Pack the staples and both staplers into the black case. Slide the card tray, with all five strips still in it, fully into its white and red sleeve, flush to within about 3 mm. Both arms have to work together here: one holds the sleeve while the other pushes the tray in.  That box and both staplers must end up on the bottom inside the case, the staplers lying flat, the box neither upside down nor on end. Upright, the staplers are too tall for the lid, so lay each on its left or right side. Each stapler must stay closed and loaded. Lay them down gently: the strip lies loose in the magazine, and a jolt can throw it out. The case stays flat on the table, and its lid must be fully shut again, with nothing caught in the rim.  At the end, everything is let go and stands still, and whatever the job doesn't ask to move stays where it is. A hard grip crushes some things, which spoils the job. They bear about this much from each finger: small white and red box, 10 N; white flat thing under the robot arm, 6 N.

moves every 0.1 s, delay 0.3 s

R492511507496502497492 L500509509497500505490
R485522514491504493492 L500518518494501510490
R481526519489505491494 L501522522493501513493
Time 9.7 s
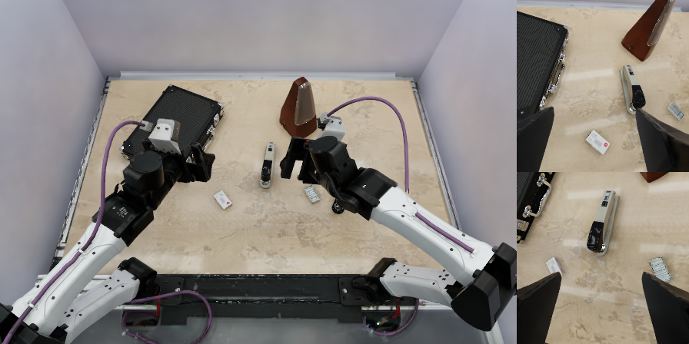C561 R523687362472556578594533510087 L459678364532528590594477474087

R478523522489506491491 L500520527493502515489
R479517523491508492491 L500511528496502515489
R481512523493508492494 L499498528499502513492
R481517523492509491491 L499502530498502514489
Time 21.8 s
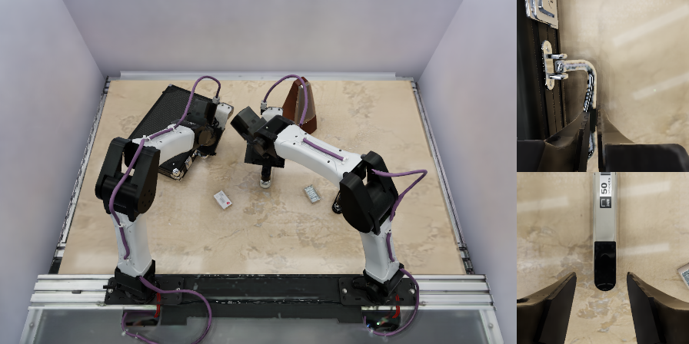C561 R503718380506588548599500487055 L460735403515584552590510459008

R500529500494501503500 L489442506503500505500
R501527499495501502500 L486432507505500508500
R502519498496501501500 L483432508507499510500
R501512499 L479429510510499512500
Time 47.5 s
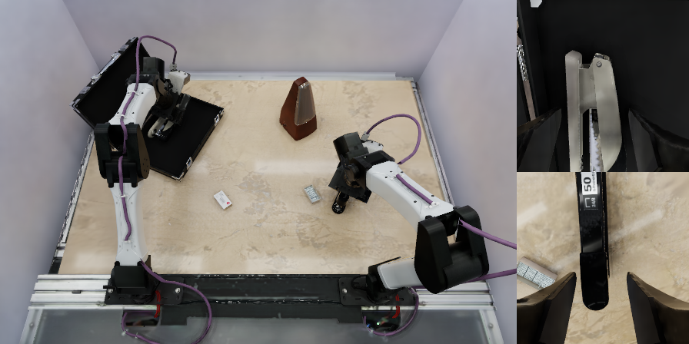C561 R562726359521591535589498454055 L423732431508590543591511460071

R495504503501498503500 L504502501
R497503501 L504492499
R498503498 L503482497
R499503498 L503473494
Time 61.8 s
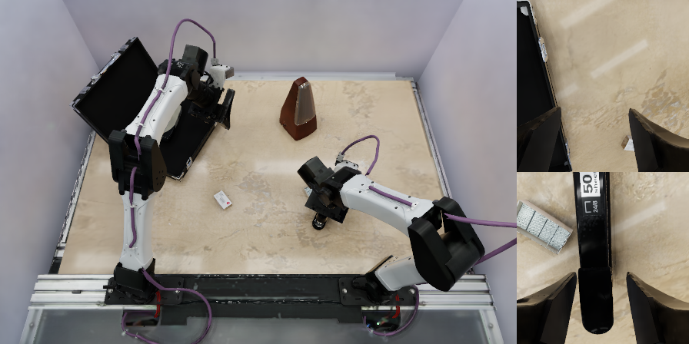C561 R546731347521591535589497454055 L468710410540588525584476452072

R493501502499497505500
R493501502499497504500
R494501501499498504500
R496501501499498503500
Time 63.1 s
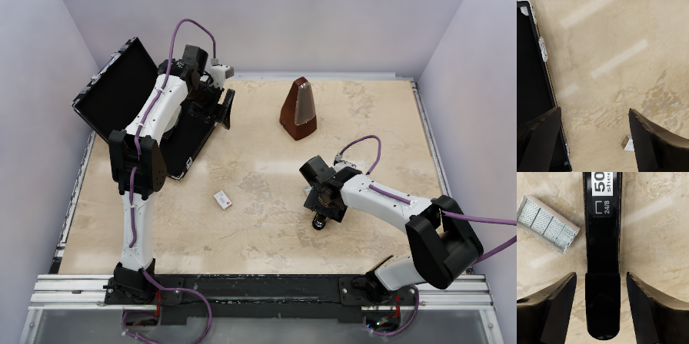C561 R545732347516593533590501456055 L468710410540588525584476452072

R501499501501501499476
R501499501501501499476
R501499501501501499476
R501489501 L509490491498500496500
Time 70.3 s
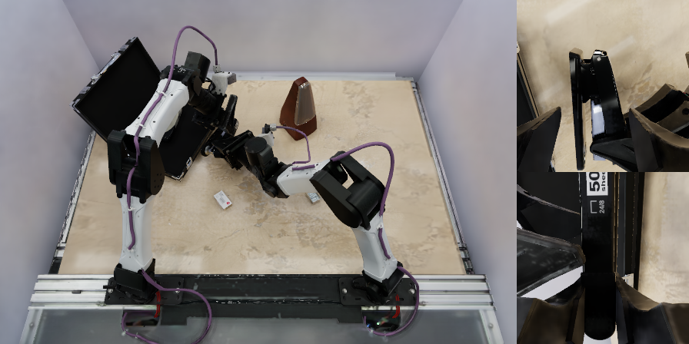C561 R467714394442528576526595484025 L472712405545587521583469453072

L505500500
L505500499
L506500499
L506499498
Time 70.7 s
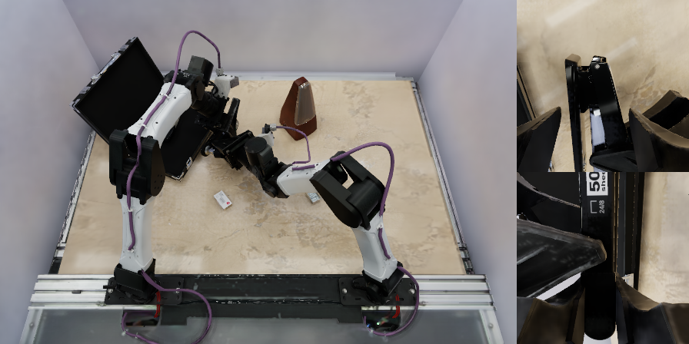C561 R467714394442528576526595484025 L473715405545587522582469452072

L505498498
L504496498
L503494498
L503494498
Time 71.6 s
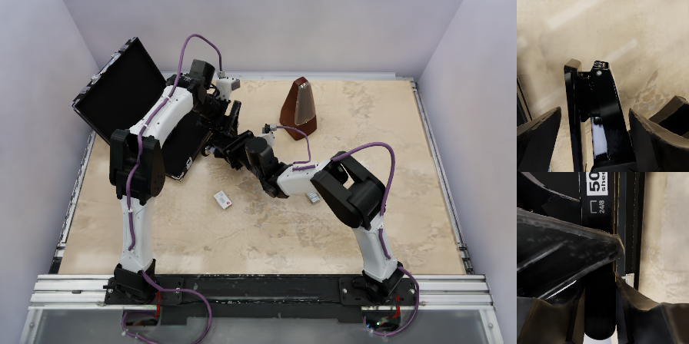C561 R467714393442528576526595485025 L474716405545586523582470452072

hold
L499502500
L499502500
L499502500
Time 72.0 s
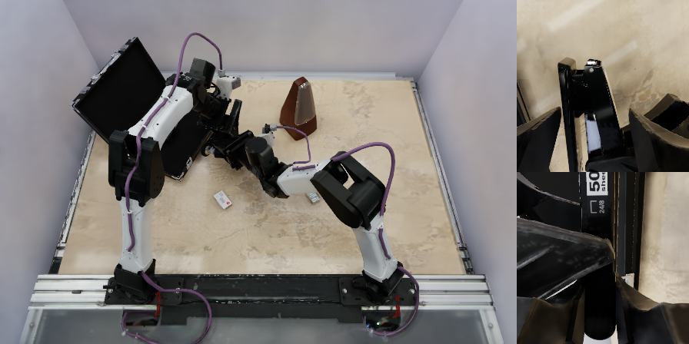C561 R467714393442528576526595484025 L474715404546586524582470452072

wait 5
L499502500500500500495
L500502500500500500495
L500501500500500500494
L500500501500500500494
L500500501500500500495
L500499501500500500494
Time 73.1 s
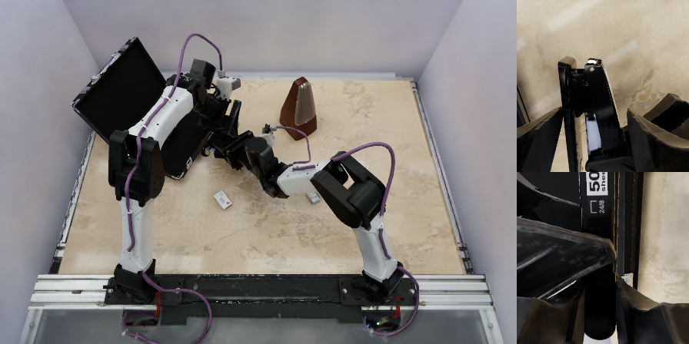C561 R467714393442529576526595484025 L474715404545586523582470452067

L501500501500500500494
L500499501500500500494
L500499501500500500494
L500500501500500500494
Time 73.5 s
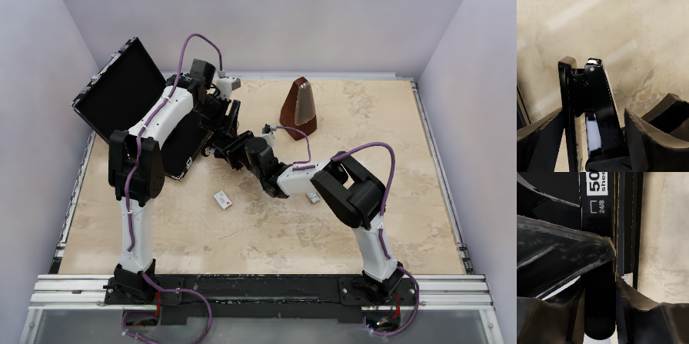C561 R467714393442529576526595484025 L474715404545586523582470452059

L500500501500500500494
L500499501500500501494
L500500501500500500495
L500499501500500500495
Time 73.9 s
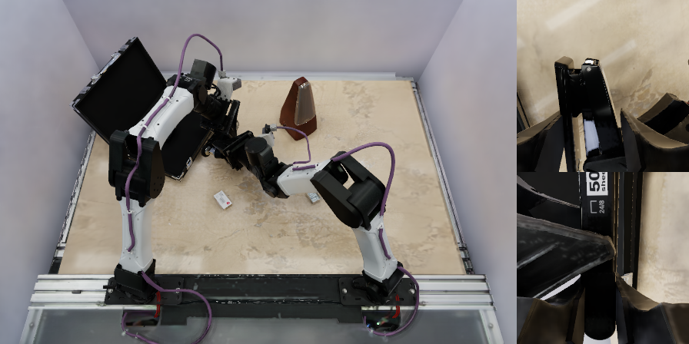C561 R467714393442529576527595484025 L475715404546586523582469452053

R500499500500500500540 L500500501500500500507
R500500500500500500540
R500500500500500500538
R499497502501500501505 L501503497
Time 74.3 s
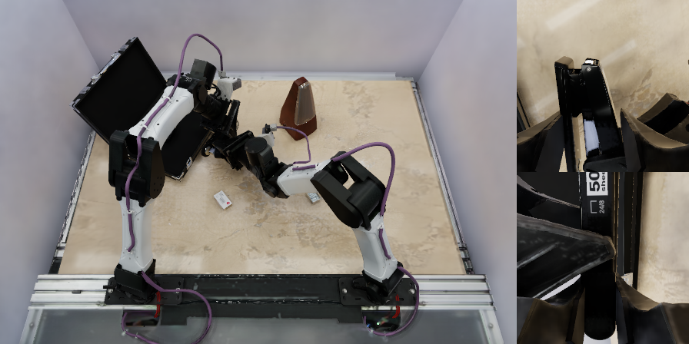C561 R467714393442529576526595484026 L475715404546586523582469452053

R499498501 L501504496
R499499501 L501504496
R499499501 L501503496
R509495495 L490505503
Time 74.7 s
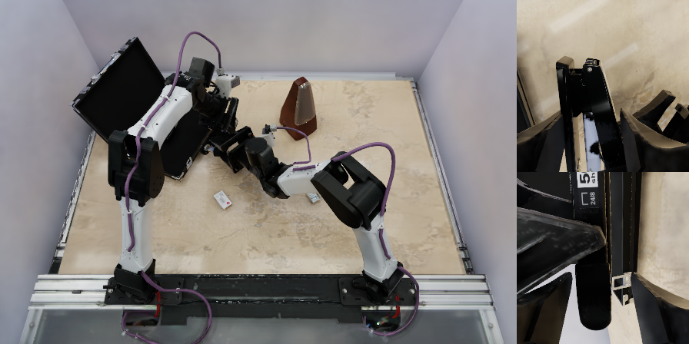C561 R467714393442529576527595484064 L474714405545586525583470452053

R519492489 L478506510
R531492483502498496500 L467505518500500502500
R539498479503497490500 L458500526503498504500
R535511484501497487500 L464492527506498504500
R533521485502495482500 L464490530509497507500
R529532484502493478500 L464491530509497509500
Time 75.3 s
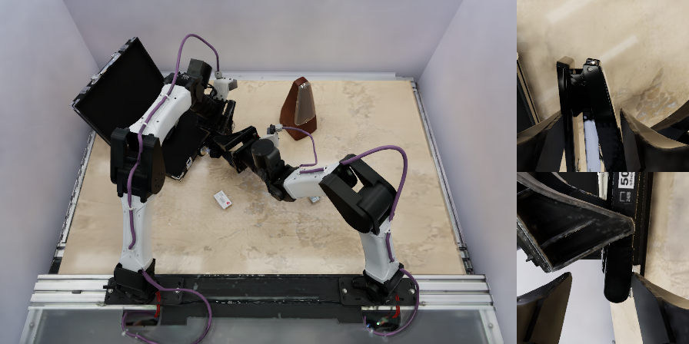C561 R473707389441524577525596488065 L468719407544588520583469454053

R529540481501492476500 L464492530509496510500
R532542480501491474500 L457495534510495512500
R534541479502491472500 L452498535510494514500
R530541480500492473500 L457498531509494513500
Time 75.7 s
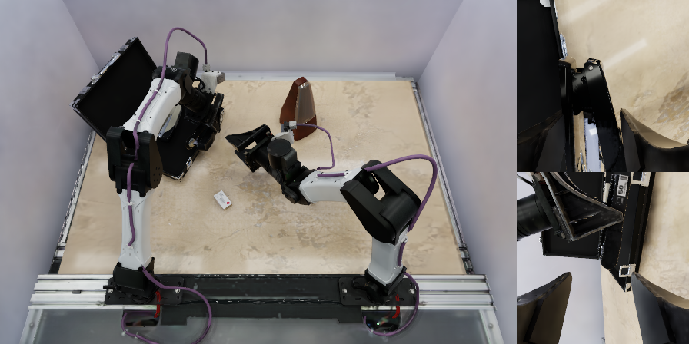C561 R482704387443523579534594497065 L460718414538589525586476455053

R534543478501491471500 L465507526510496514500
R538546476501490468500 L473516521511497515500
R545551473501490465491 L481523517512498516500
R548550473502490463491 L486526515513498516500
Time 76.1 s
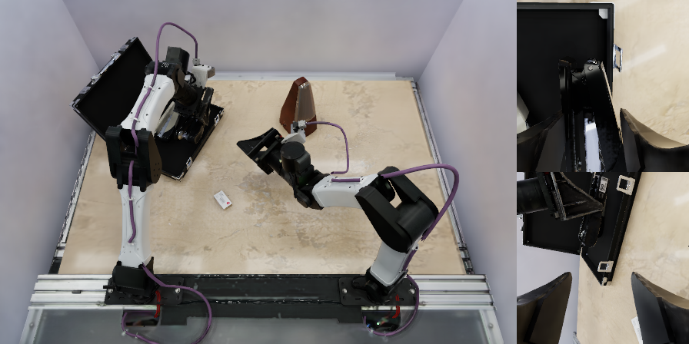C561 R490704384444524579548587507065 L449720421527591531590488458053

R547549472502489463493 L490510518514499512500
R547550471502489462500 L496494522515500508500
R548552470501489462500 L495495521513499505500
R549552469501489462500 L494497518511499503500
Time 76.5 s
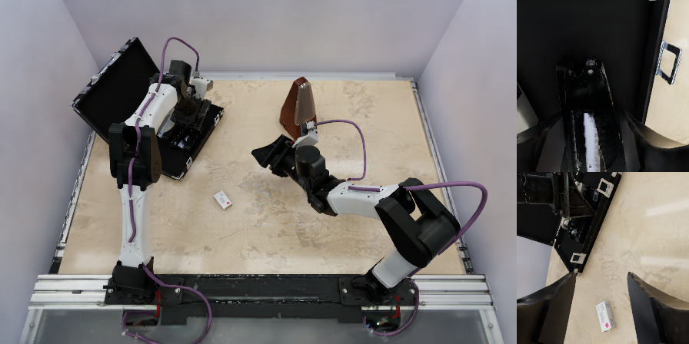C561 R503706380446528579567572519056 L445732420515594532591500459053

R549552469500489462500 L495500514509499503500
R549551469500489462500 L495502512508499503500
R546550470499489464500 L495502511507499503500
R542550471497489466500 L495502510506500503500
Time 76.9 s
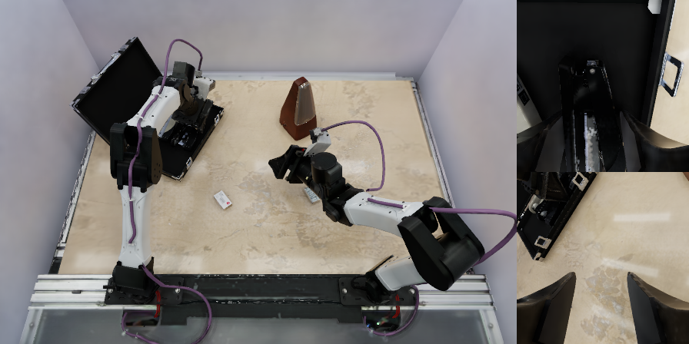C561 R515709375451532581582549530056 L445732423513592537591504459053

R536549473495490470500 L496502510506500502500
R526546477493492476500 L496502510506500502500
R522545478491493479500 L496502509506500503500
R520543478491494481500 L495502509505500503500
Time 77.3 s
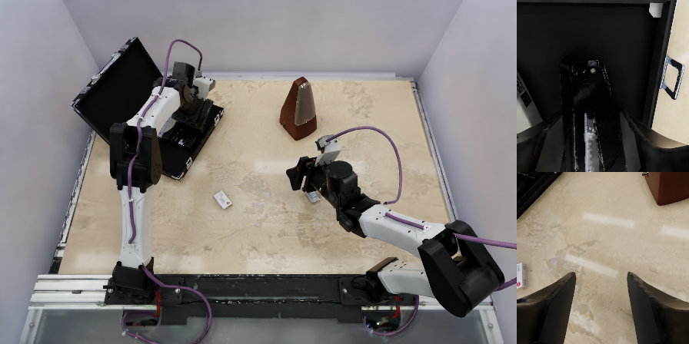C561 R527711371455535582589525538056 L445732423513592538591504459053

R520542479490494482500 L496502508505500502500
R519541479490495484500 L496502508504500502500
R518541480490495485500 L496502507504500502500
R517542479489495485500 L497501504
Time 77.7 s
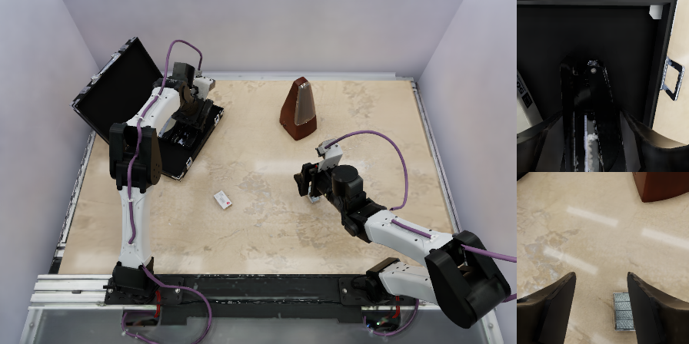C561 R531713369456537582590513542056 L445732424513591539591505459053

R517542479489495485500 L498501502
R516539480489495486500
R513539481488496488500 L498500499
R510539481487496490500
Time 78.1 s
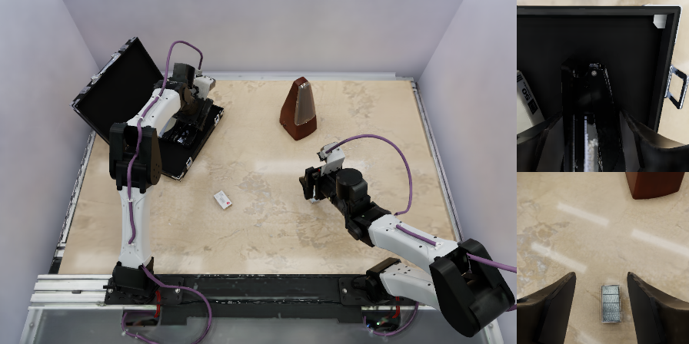C561 R534713368458537583590505543056 L444733426512590543591508459052

R507539482487497491500 L499500498
R507540482486497491500 L500500498
R507539483487497492500 L500500498
R506538483487497492500
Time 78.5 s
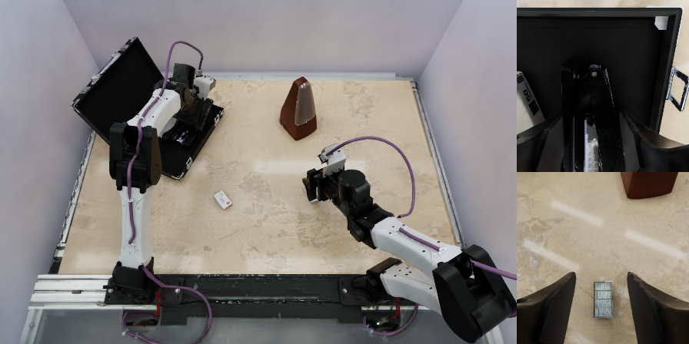C561 R536714367459537583590501544056 L444733426511589543591508459052

R506535484487497493500
R505528488489498494500
R503517492493499496500
R502508496497500498500
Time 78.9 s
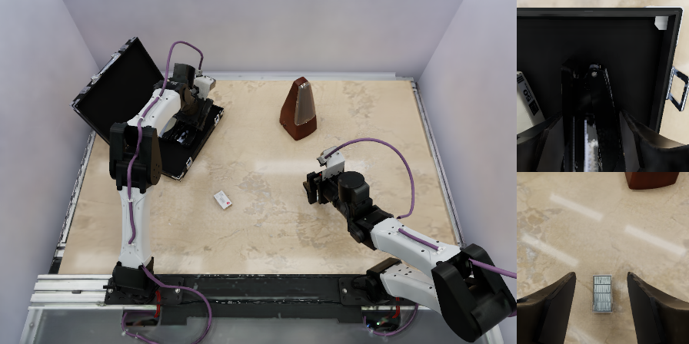C561 R537719365459544580589500545056 L444733426511589543591508459052

R501502499
R500499500
R499498501
R499498501
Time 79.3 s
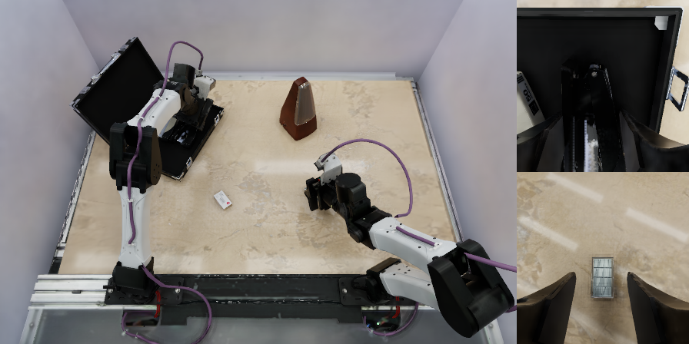C561 R538724363460550577589500546056 L444733426511589543591508459052

R499498501
R499498501
R499498501
R499498501
R499498501
R500498502
R500497502 L500500498499499500521
R500497502 L500500498499499500521
R499497502 L501500498499500499516
R499497502 L503501498
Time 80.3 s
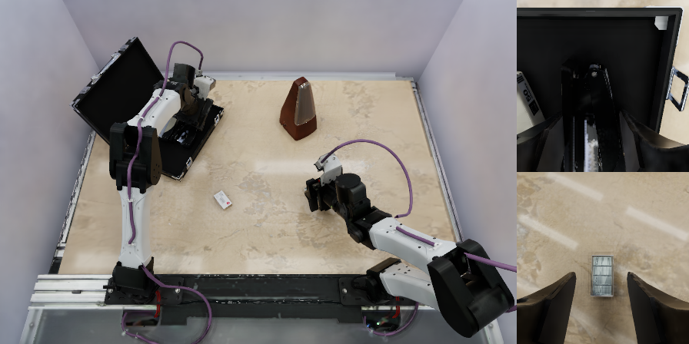C561 R538724363460551576589500546056 L444733426510589543591509459056

R499498501 L503501498
R500498501 L504501498
L505501499
L504501499
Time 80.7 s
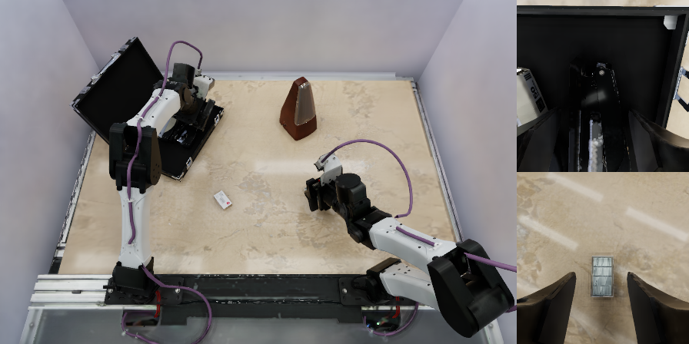C561 R538723363460550577589500546056 L443732426509589544591511460072

L503501500
R500503500
R500507500
R500512499
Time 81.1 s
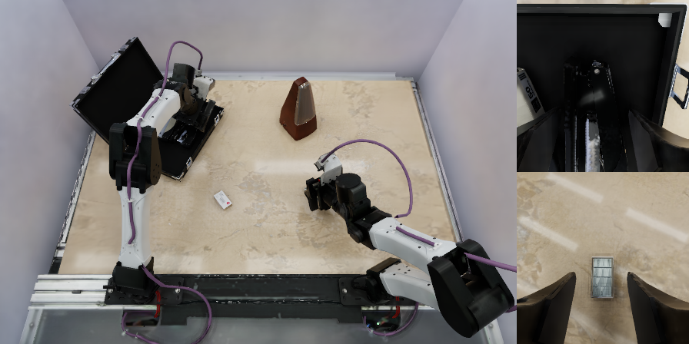C561 R538723363460550577589500546056 L444733426511590543591509459072

R501516498499502500500
R501517499 L499490499
R499516500 L498480497
R498516501 L498471495
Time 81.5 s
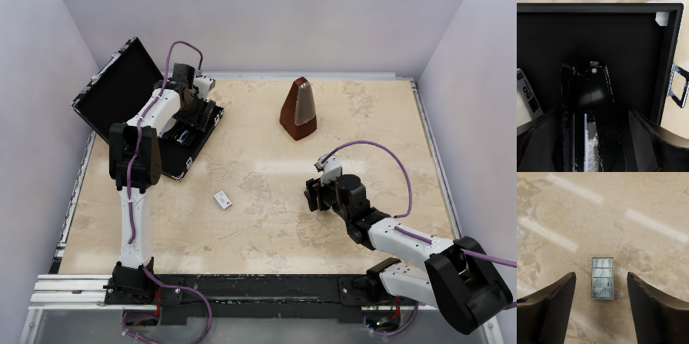C561 R538726363460550577589500546056 L444733425511590542591508459072

R498515501 L498463495
R498509502 L498460499503499501500
R497503503 L498455504506499501500
R497499503 L499452509509499500500
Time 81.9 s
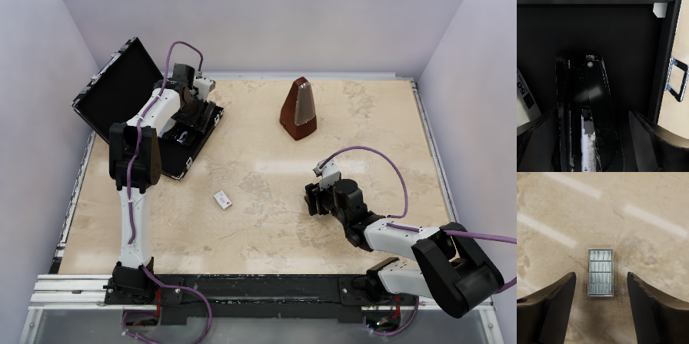C561 R539732362461552576589499545056 L444733422511592537591506458072

R498500502 L498452510510499500500
R499503500 L498454511510499500500
R500504498 L499456512511499500500
R500505498 L499457512511499500500
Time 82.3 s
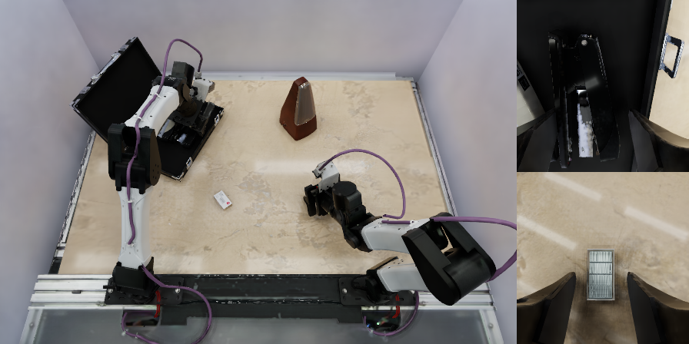C561 R538733363461549578589500545056 L443729419511594534591505458072

R500505498 L499458511510499500500
R500504498 L499459512510499500500
R500504498 L499462513510499500500
R500502498 L499466513510499500500
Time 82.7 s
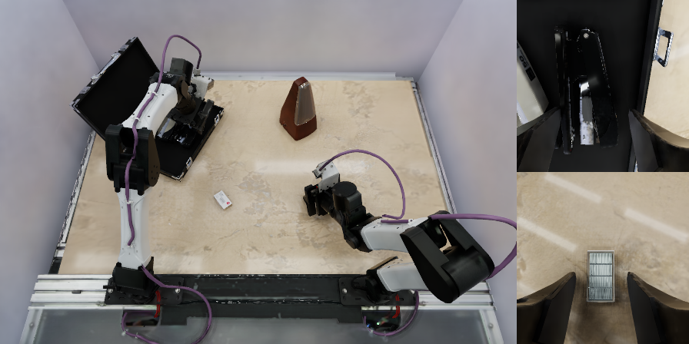C561 R538733363461549578589500545056 L443726418511593534591505458072

R499502499 L499468513510499500500
R499502498 L499468514510499500500
R500502499 L499470513510499500500
L499477510508499500500
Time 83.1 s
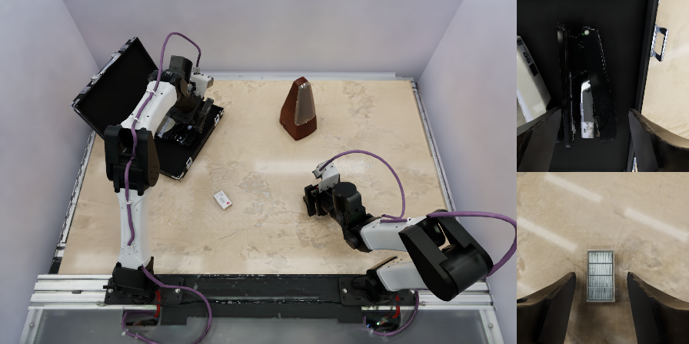C561 R538733363461549578589500545056 L443724418511593534591505458072

L499490506504499501500
L499501504
L499508503
L499510502
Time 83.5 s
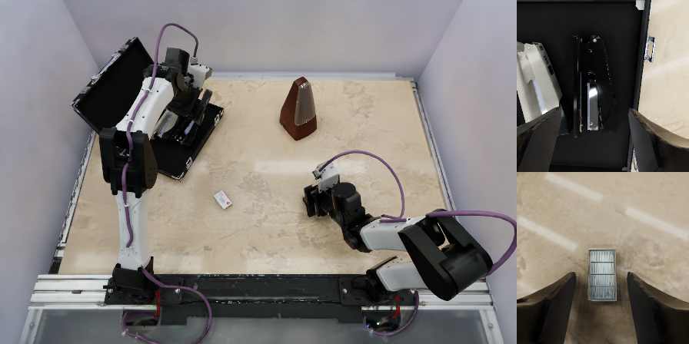C561 R538734363461549578589500545056 L444714421512590542591507458072

L499510501
L500510500
L500510500
L500510499
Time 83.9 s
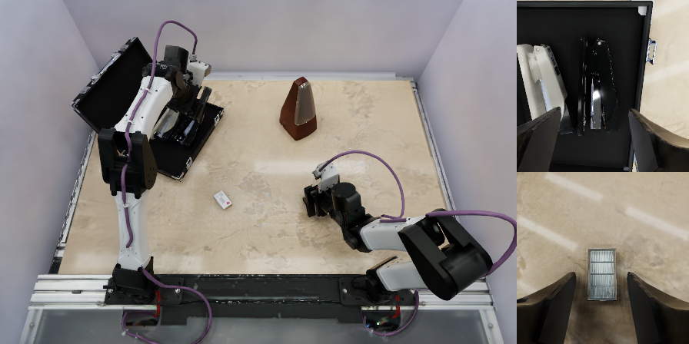C561 R538734363461550578589500545056 L443714422511589543591509459072

L500509499
L501506499
hold
hold
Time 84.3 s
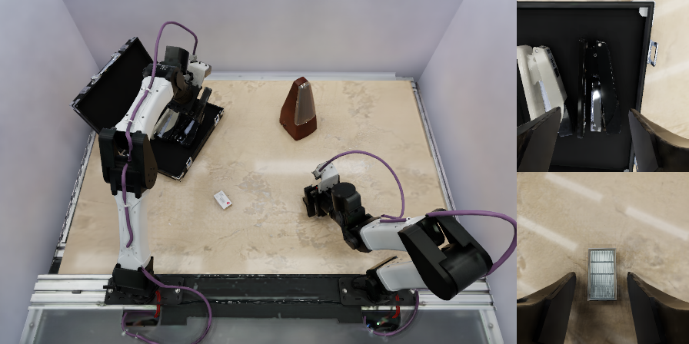C561 R538734363461550577589500545056 L443716422511590542591509459072

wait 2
R499500500500499500495
R499500500500499500495
R499500500500499500495
R499500500500499500495
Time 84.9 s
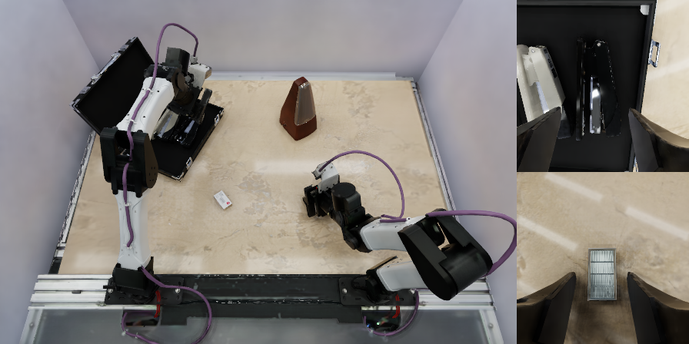C561 R538734362461550577589500545055 L443716422511590542591508459072

R499499500500499500495
R499499500500499500495
R500499500500500500495
R500499500500500500495
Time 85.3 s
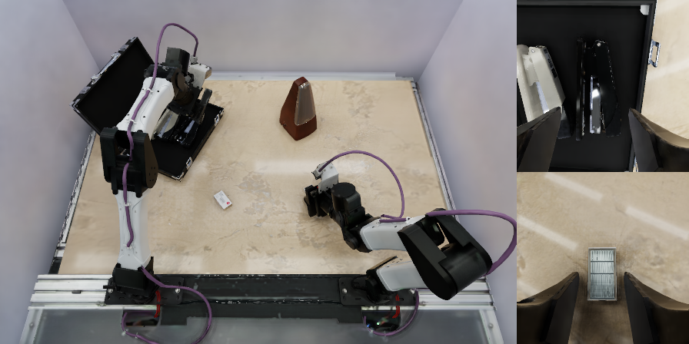C561 R538734362461550577589500545047 L443716422511590542591508459072

R500499500500500500495
R500499500500500500495
R500499500500500500495
R500499500500500500495
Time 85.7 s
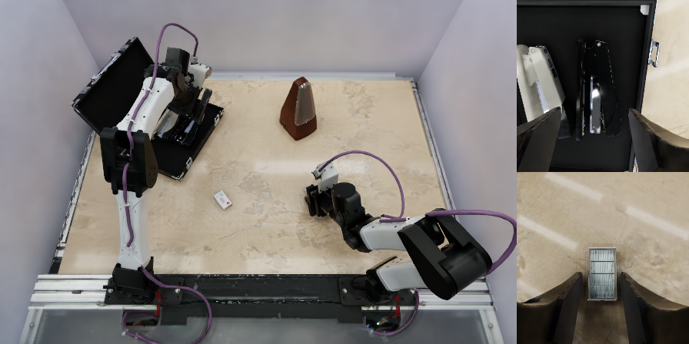C561 R538734362461550577589500545041 L443716422511590542591508459072

R500499500500500500495
R500499500500500500495
R500500500500500500495
R500500500500500500495
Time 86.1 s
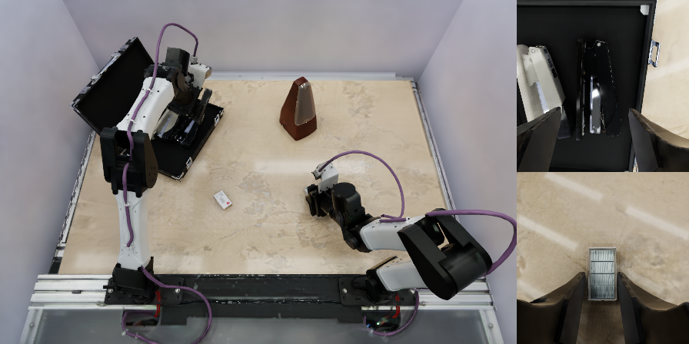C561 R538734362461550577589500545034 L443716422511590542591508459072

R500500500500500500495
R500500500500500500495
hold
hold
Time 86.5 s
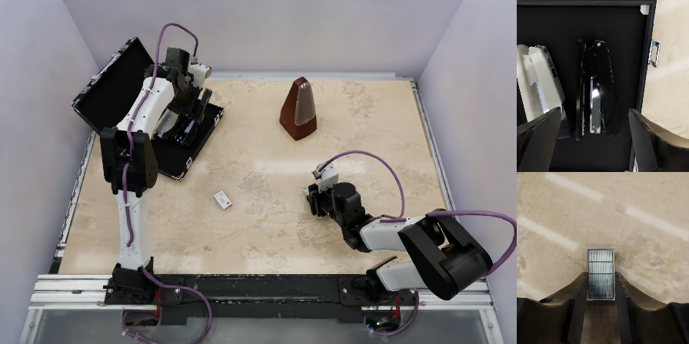C561 R538734362461550577589500545028 L443716422510590542591508459072

hold
R500494500 L505500486498494499500
R500488500 L511501472495487498500
R500488500 L511501471495487498500
R491486495500496500500 L516497465494484497495
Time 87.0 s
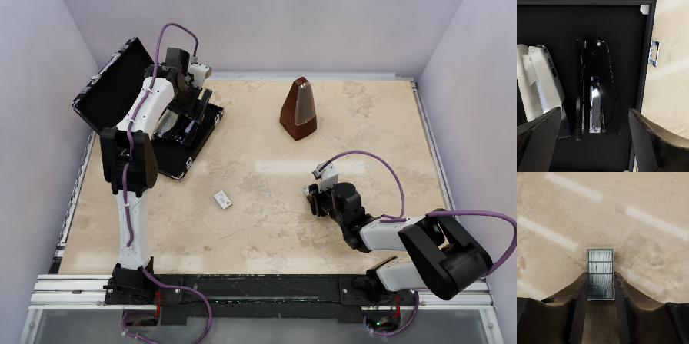C561 R538734362461550577589500545027 L443716422510590542591508460072

R483488488499493499500 L517492462495481496495
R483490489499493499500 L512494466495483497495
R475492483500490500500 L512495462494482497500
R472497479500488500500 L513497462493481498500
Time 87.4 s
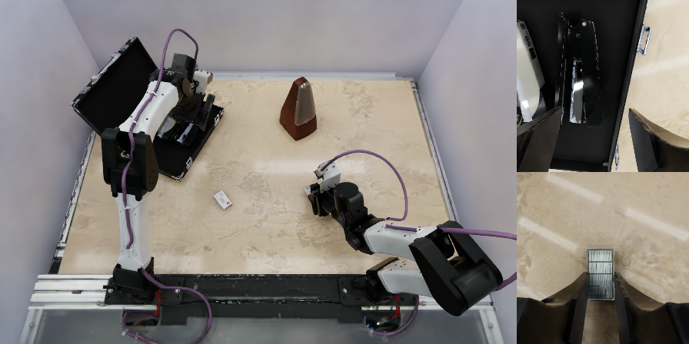C561 R538731360460550577589500546027 L447718414507593537596504473068

R473499480500489500500 L510500463493483498500
R472499477500488500500 L512500459492481498500
R472501475500488499500 L512499457492480498500
R476502477500490499500 L509499461492482498500
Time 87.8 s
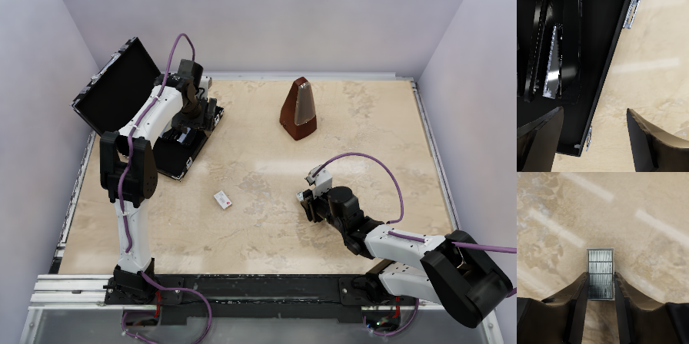C561 R529729354449549570581501558027 L452718404504595532599500488067

R475502476500490499500 L511499459492481498500
R476503476500491499500 L512499457491480498500
R479503480500492499500 L509501460492482499500
R487503488500496500500 L511500456491481499495
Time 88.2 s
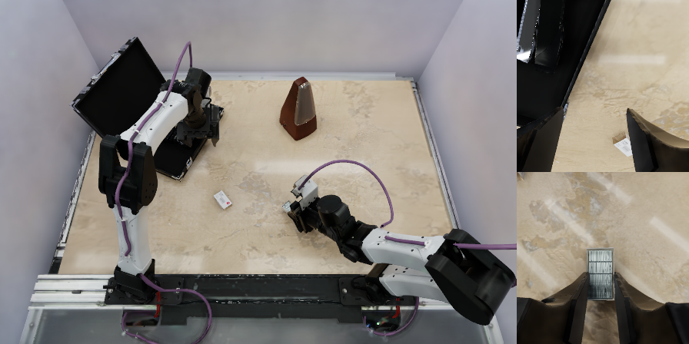C561 R520729346439549562572501570027 L456717395502596526600497505067

R496502499 L512501453491479498495
R499499504500503501500 L508501460492482499495
R499499504501503501500 L510501456491481499500
R500499505501503501500 L512500455490480498500
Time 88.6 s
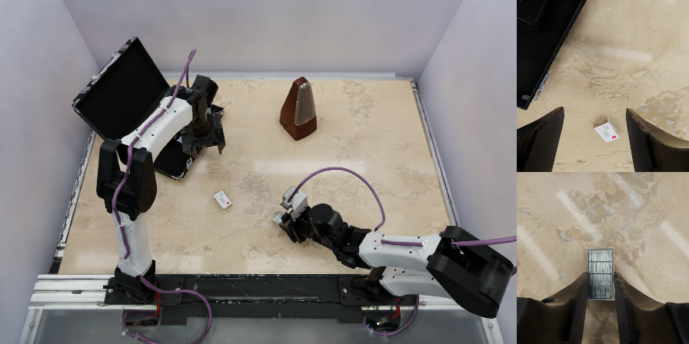C561 R515730340434550556564500577027 L461718385501598520597495522063

R499499504501503501500 L509502460491483499500
R499499504 L510502457490483498500
R499498504 L510502459491482498500
R499497502 L509503457490483498500
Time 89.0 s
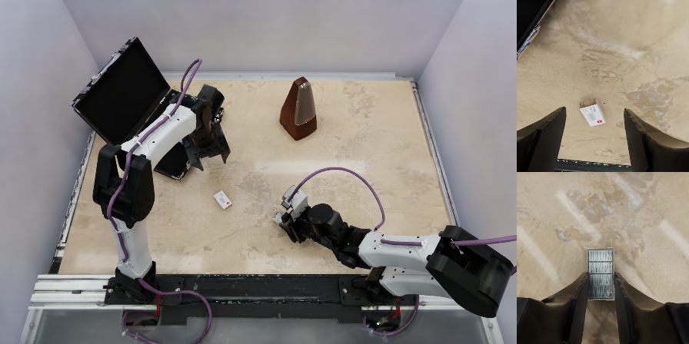C561 R515730340435550556565500576027 L465718375500599513592495539061

R499498501 L507508463491486498500
L505512470493489499500
R499499500500499500508 L501516476493492500500
L502515481495494500500
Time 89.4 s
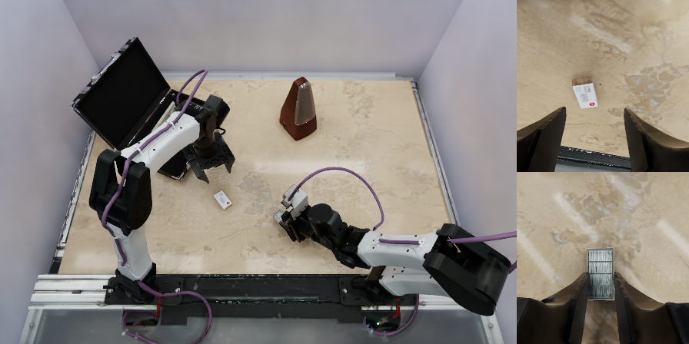C561 R515730341436550558567500574028 L469718367501600508585495552061

L503512485497496499500
L502512486497497499500
L501511486497497499500
L501510487497497499500
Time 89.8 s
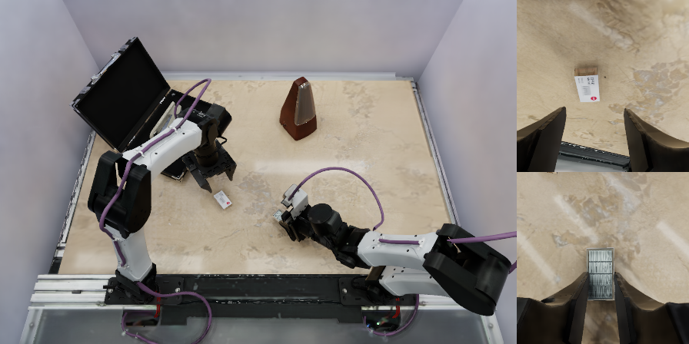C561 R515729341435549558567500574028 L469722363500600503581498558061

L501510486498498499500
L501508487
L500506488
L500502490
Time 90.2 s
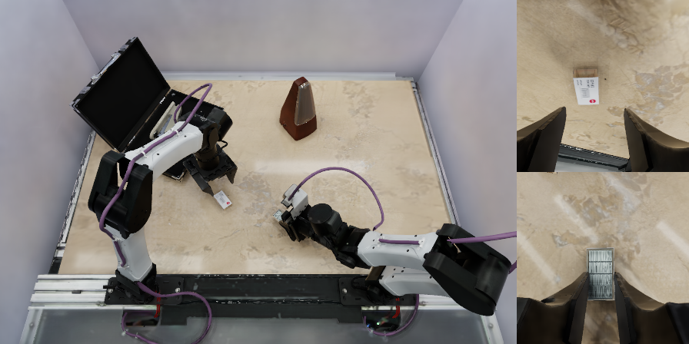C561 R515729341435549558567500574028 L470724362501600502579498561061

L499501490
L498502489
L498501491
L499501494
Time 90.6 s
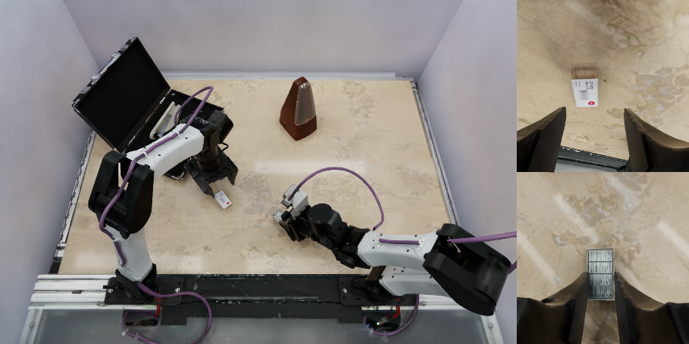C561 R515730341435549558567500574028 L471725361501600502579498561061

L499501497
R499498500 L499501498
hold
hold
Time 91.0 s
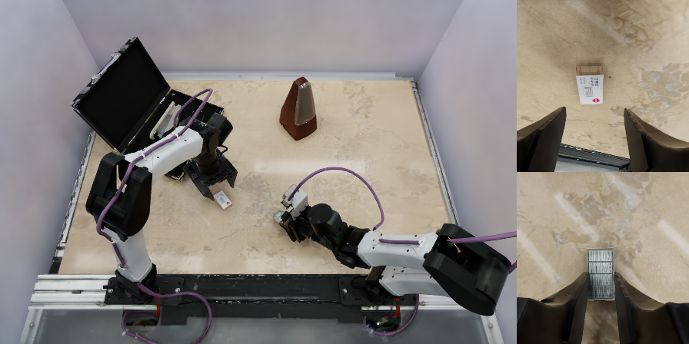C561 R515730341435550558567500575028 L470725359501600501579498561061

hold
L500504499
L501508498
L501511497
L502513498
L503515500
